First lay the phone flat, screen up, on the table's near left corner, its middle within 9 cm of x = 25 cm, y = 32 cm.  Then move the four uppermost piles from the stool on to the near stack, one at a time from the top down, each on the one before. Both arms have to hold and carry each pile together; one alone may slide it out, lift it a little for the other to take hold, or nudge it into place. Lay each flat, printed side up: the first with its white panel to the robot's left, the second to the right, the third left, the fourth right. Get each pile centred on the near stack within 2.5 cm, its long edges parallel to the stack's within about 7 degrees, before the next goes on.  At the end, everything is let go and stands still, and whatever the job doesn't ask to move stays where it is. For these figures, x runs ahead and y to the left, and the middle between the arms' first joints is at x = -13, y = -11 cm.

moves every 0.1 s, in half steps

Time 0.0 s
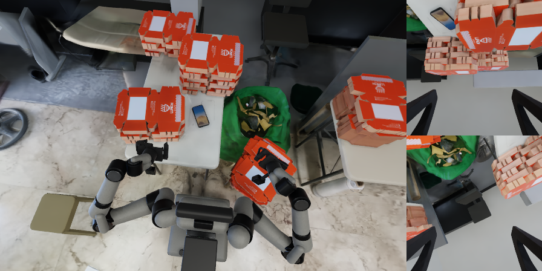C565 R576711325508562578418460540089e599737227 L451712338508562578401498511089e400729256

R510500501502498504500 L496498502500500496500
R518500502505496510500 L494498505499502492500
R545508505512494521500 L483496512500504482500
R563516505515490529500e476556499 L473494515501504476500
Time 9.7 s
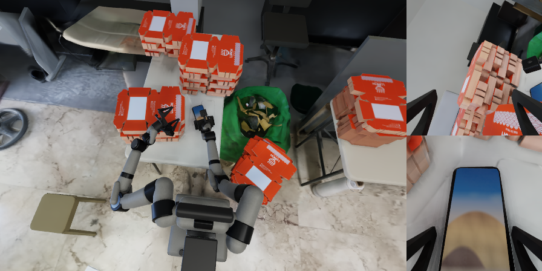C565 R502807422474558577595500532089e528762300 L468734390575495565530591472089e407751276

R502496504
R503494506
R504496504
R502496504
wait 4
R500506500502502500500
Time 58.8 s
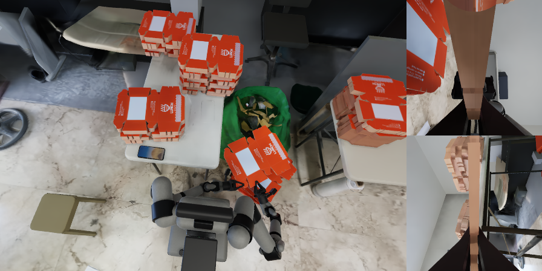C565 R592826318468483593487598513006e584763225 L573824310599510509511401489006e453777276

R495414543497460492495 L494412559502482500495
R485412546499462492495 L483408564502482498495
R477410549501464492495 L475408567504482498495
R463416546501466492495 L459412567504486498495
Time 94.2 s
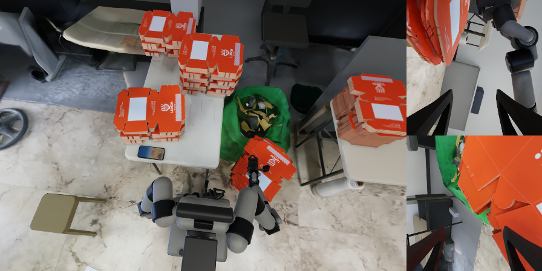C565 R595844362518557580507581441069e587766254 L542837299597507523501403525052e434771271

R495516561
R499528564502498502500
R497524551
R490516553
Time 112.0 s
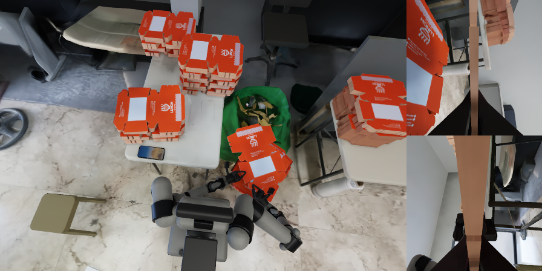C565 R584819312446479581482597513004e602747237 L574814330591508542515402487004e457778276

R498410575511470489497 L454412521510478497497
R494412577513470489497 L450414518510480497496
R484414576513472489497e517474528 L443420514510484497496
R478414577515476488497e513482523 L441422512510486499496
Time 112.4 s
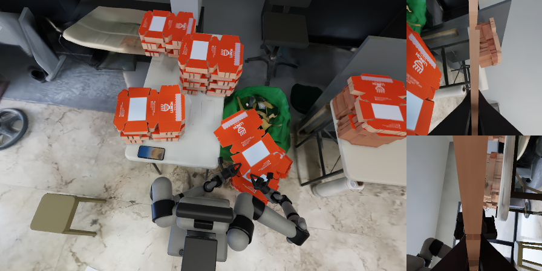C565 R577801324427474564481597517004e607740244 L563796339582502558515403482004e448777272

R470418574517482490497 L439424511512488501496e453490479
R463422570517482490497 L439428509512490501496e452488481
R455422571517484490497 L433432511512490499496
R450424572515486492497 L429436512512490499497
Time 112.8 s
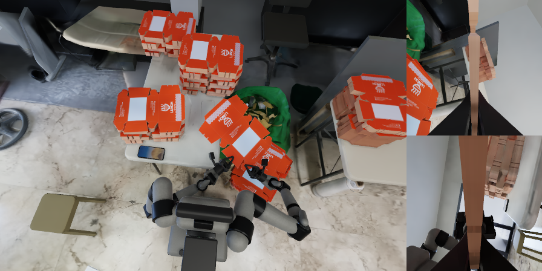C565 R565786335417472548480595523004e608738249 L548780345574496567517405475004e439774270

R453440566511492493497 L437454509508492499497
R460454559507496493497 L446470506504494498496
R462460554505496491497 L450478505500496498497
R480474538505500493497 L472488497
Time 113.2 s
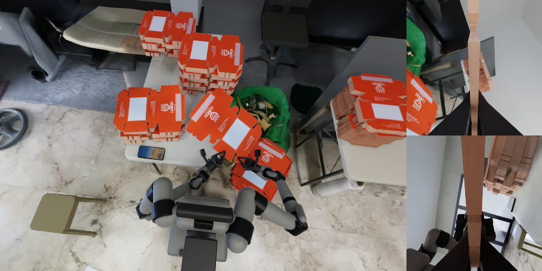C565 R554778342413473541481595524004e607741253 L536772349569492572517405473004e431771269

R478476543505500493497e490518515 L470492501500498498497
R465480548501498492497 L458492507499494494497
R452470556501498492497 L445488514499492492497
R474476541503500494497 L470492503
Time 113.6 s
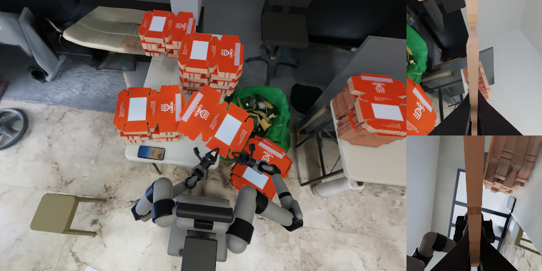C565 R546776348410476537484596523004e605744257 L527771353564490577516405475004e427769267

R475478543502500496497 L470492505499494494497
R463480550499500494497 L459492511499490492497e474482505
R450472560501498492497 L448488518499488490497e468476505
R475474545 L473488509500496496497
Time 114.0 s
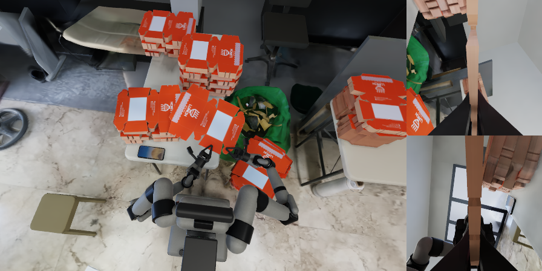C565 R537773354408481533487597521004e602747263 L518769357556488582513403478004e423766267

R477472547502502496497 L475484513502494496497
R465472552499500494497 L464482518501488492497
R452464562501498494497 L452478525501484490497
R473472543 L475484513501492494497e489488511
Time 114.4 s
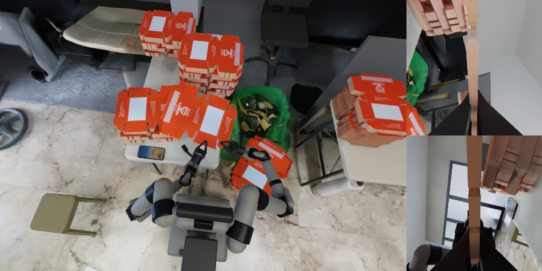C565 R528768362406484530490597521004e599748272 L509766363545485588510403478004e422766267

R475472543502500498497 L475482515501490494497e490488515
R467472550501500494497 L466478524501486494497
R454460559503498494497 L455470533503480492497
R475466543 L474474521503488494497
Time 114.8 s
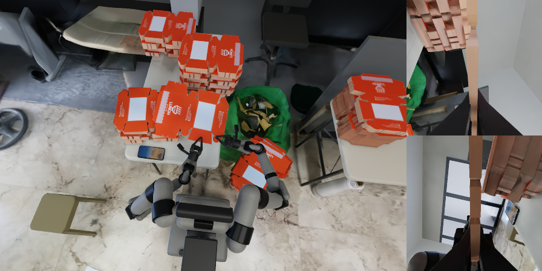C565 R521764369405487527493597521004e595748280 L501762368535482592508403478004e421765269

R472468539502500496497 L474476521503488492497
R465472544499500494497 L463476528501482490497e504500516
R453462547501498494497 L455470533503478490497e504500522
R452462543501496494497 L451464530505476489497
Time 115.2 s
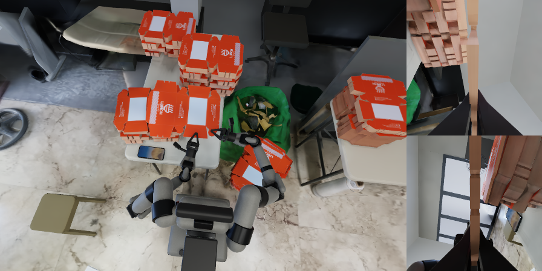C565 R513758376404491525497598522004e590747289 L494758373521479596504402478004e423766270

R448466540499494492497 L445468528503474490497
R455472531499494494497e465494544 L452472523501478492497
R452472525499494494497e462494540 L448474522501476490497
R445474528497494494497 L438474523501474490496
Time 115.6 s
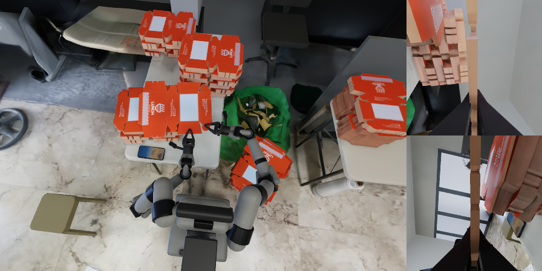C565 R504754382402496521500598521004e583745298 L484754377504479598501402479004e425768271

R445476526499496494497 L440472521501476490497e496492523
R445478526497498494497 L438478521499478490497e487484528
R439482527493500495497 L436480525497480492497
R433484529493500495497 L427480528497478492497
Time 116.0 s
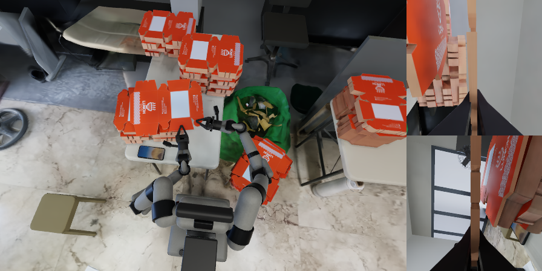C565 R491751387402501520504598518004e575742305 L472752381488482598497402482004e425766275

R458484519 L454480517500486496497
R458486521496502498497 L454482519500488496497e483480524
R447490528494504497497 L443488526495486494497e477474529
R431484534494504497497 L427482532495482494497
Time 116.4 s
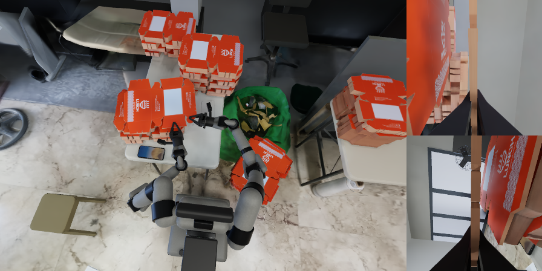C565 R483750391402503521506599516004e569740310 L463752385479487597494401485004e422764278

R458484523 L454478521500488498497
R464490522496502496497 L458486519500488496497
R460498522493502495497 L456494523495488494497e484476524
R454492523495502492497 L450492524495488494497e481472526
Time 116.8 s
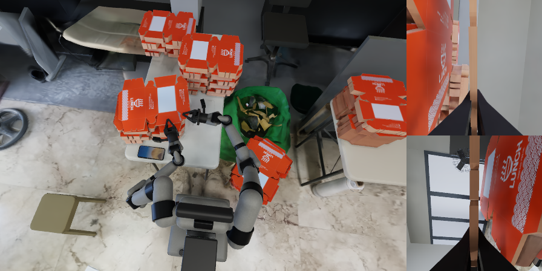C565 R474748396403505522508599512004e561736315 L454750389470492595490401488004e421762281

R466488520499502494496 L460482520502490500497
R472492517499502494496e467488514 L468486516502492500497
R479496512 L475490513500492500497
R491492513501498494497 L487492511503492494497
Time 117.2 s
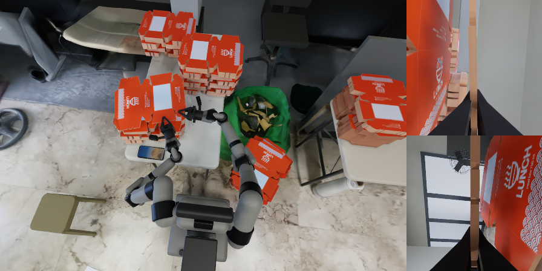C565 R467746399403509523512599512004e554732318 L448749392465493593489401489004e420760283

R501492512503496488497 L497492510507492489497
R503484512507496487497 L501490508509492489497e521512512
R503486510505496491497 L499488506507494493497e515506508
R509490505503496494497 L502490504506496497497
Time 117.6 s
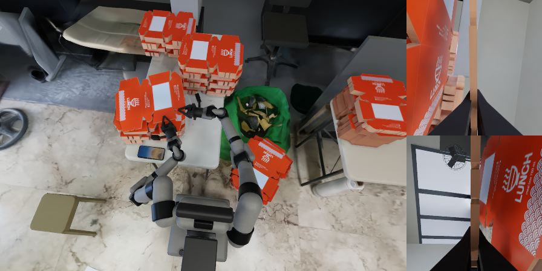C565 R468745401403515520518597515004e552727320 L448749393460493592482403485004e424763285

R512492503504498496497 L508492501508498497497
R514492500504498496497 L510492499508498497497
R510498499 L508494499
R508500499 L504492500
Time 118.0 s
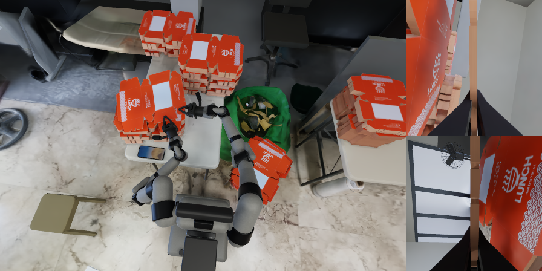C565 R469744401403516519520596518004e552725320 L449749393459492591480404482004e427765285

R504500500 L500492500
R504500500 L500492502
R504500500 L500492502
R506502501 L500492500
R506502499 L500494500
R504500500 L500492502
R504502500 L502492502
R504502500 L500494500
R504502500
R504502502 L500496500
R504502502 L500496500
L500496500
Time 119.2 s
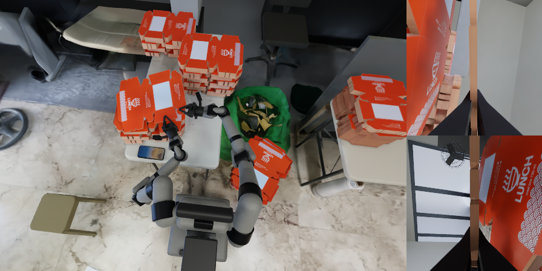C565 R469743401403517519520596518004e552725320 L450748393459491591480404482004e427765285

L500496500
L500496500
L498492500500500502533
L498490500500500502533
L510492481506498503524
L524496459511494505505
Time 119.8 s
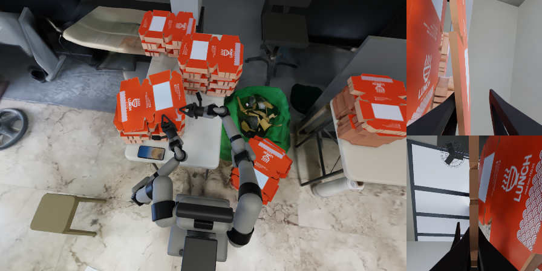C565 R469744400403517519520596518005e552725320 L449746391457485589485404477035e427765284

L529508453510494503500
L524510459512492503500
L522508461515490504500e545540467
L524508461515490504500e552542462
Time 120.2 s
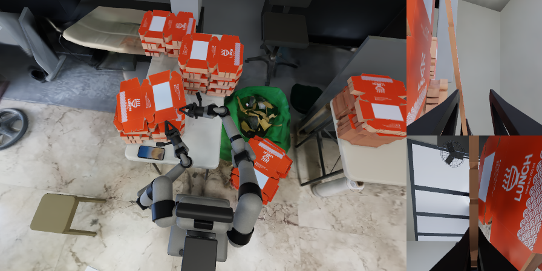C565 R469744400403517518520596518005e552725320 L453745382452472583493407465036e432770280

L505508475508494503500
L489512491502496504500
L459500492507488511500
L438498489510482515500e510516467
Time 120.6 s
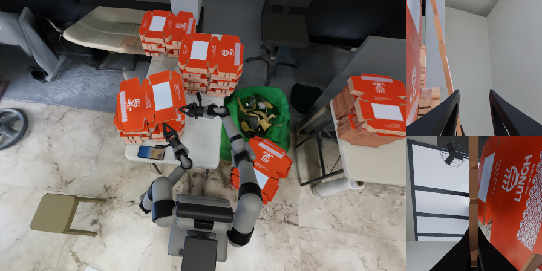C565 R469744401403517519520596518005e552725320 L448744379448462577502410457036e435773275

L459508492503488510500e515516470
L461510490503490510500
L447502490506486515500
L451504489504486514500
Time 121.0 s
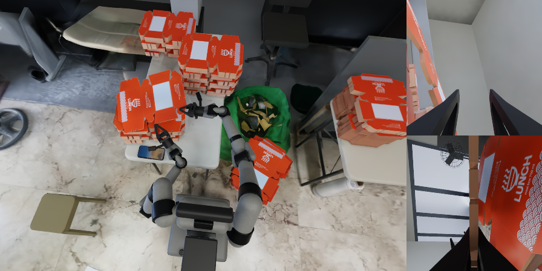C565 R469744401403517519520596518005e552725320 L437743376445452568518413453036e435775270

L461512492501490510500e504506479
L455510493503490510500e506508479
L457510493501490510500
L469512495499494506500
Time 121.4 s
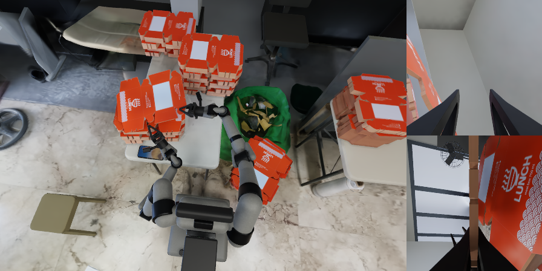C565 R469744401403517519520596518005e552725320 L429743374444445562529417452036e435775268

L480510498500496504500
L482510498498496502500
L482510500498496500500
L482510500
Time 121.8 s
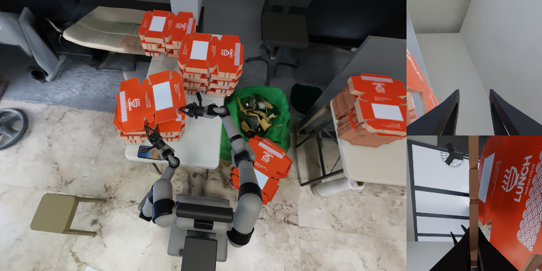C565 R469744401403517519520596518005e552725320 L425743373444442559534419452036e434775267

L486510500498498500500
L488510499
L488508499498498500500
L488510499498498500500
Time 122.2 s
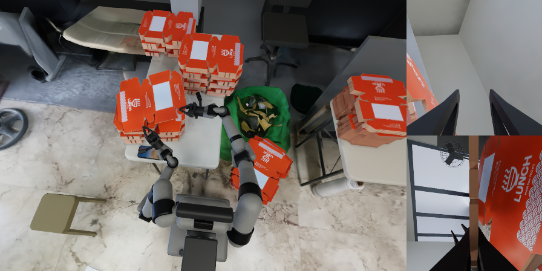C565 R469744401403517519520596518005e552725320 L423743373444441558536420453036e434775266

L490508501
L494508503
L498508504
L500510504
L500508504
L500508504
L500508502
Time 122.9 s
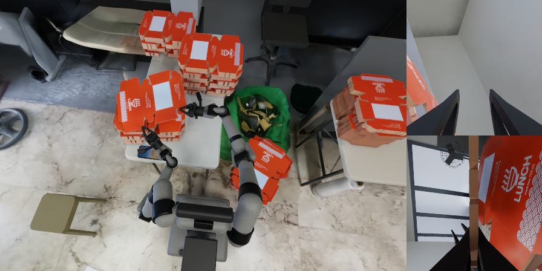C565 R469744401403517519520596518005e552725320 L422743373444440558537420453036e434775266

L500506502
L500506502
L500502502
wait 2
R496510498496504502496
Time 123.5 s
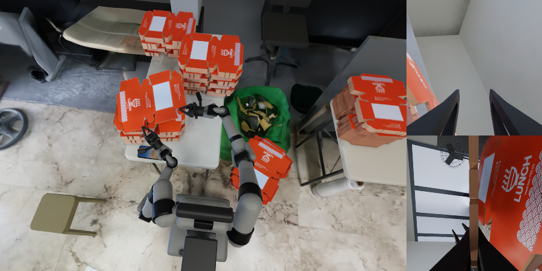C565 R469744401403517520520596517005e552726320 L422744373444441558536419453036e434775266

R492518497494508505496
R485526490489510509496 L498500500500498502500
R482534484485512512496
R481536478483512512496 L498500500
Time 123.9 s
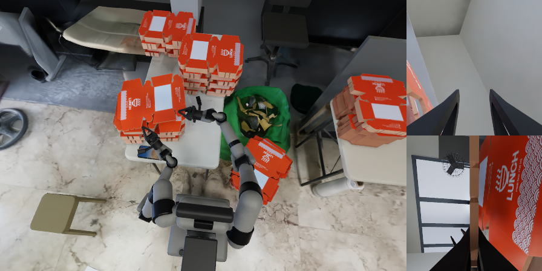C565 R467750400405514527517598508005e554734317 L422744373444441559537419454036e434775266

R481534474483510514496
R485524475485506512496 L498498500
R488518479487504507496 L498500500500498502500
R490504485499492490518e507478507
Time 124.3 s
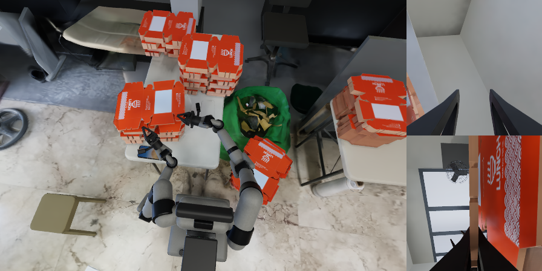C565 R465755396406513531513599499007e555741313 L421745373444442559537419455036e434775266

R491498487505484475518e501442524
R493486491511480469529 L500494500
R493482491511480469518
R489494487510480467519
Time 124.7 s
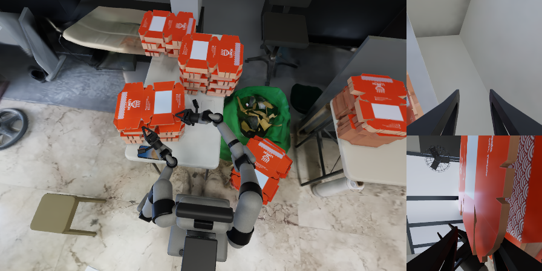C565 R465754395407528522530595505037e555731318 L422745373444441559537419454036e434775266

R486502485510478467511
R492510483510478467505e472422517
R498510482511480469500e475422513
R518496478506486483500
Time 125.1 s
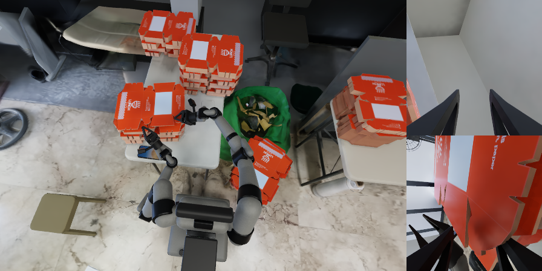C565 R465758392414550513551584517048e551718321 L421745373444441558537419454036e434775266

R527488475504494496500
R533500474
R539510486
R529508487e531482493
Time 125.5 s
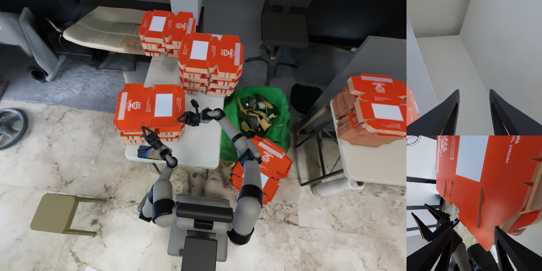C565 R470757388415551512552583519048e558717319 L421745373444441558537419454036e434775266

R519504486e523474493
R517498490
R517494494
R513502489
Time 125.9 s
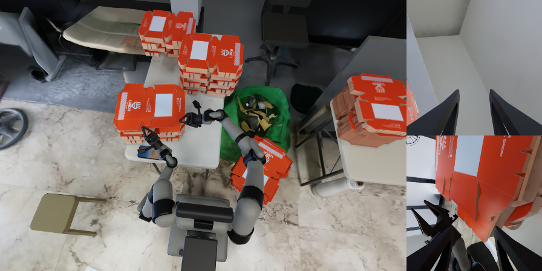C565 R473756387415551512552583519048e562714318 L421744373444441558537419454036e434775266

R513504489
R513504489
R511506491e510484497
R505506493e504484498
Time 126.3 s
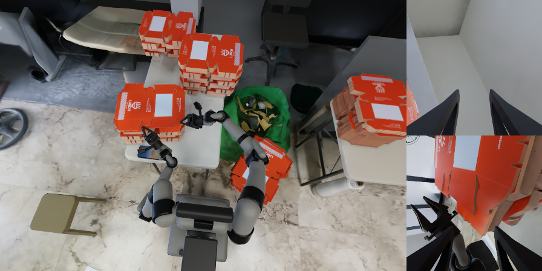C565 R474756385415551511552583520048e564713317 L421744373444441558537419454036e434775266

hold
hold
hold
hold
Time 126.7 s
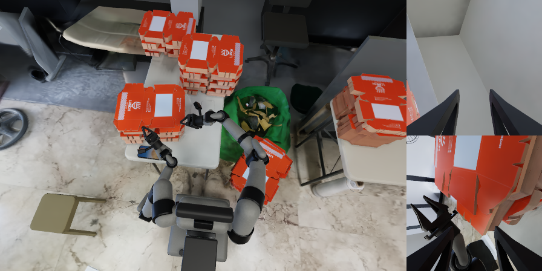C565 R474756385415551511552583520048e564712317 L421744373444441558537419454036e434775266

hold
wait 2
R512502497496498500500 L514504498
R521502494494496503500 L530510497500504498500
R539502492490496503500 L554518496499508494500
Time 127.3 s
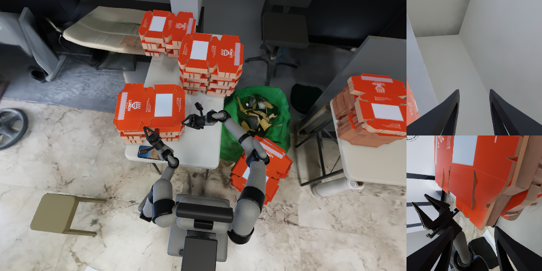C565 R477757383414550508551584518048e565712317 L425745373445441559537419454036e436776266

R549500491489494505500 L566518493499508492500
R549500489489494507500 L566518493499508492500
R547496489489496509500 L563514491501510492500
R549498487487496509500 L569512490501510492500e539514490
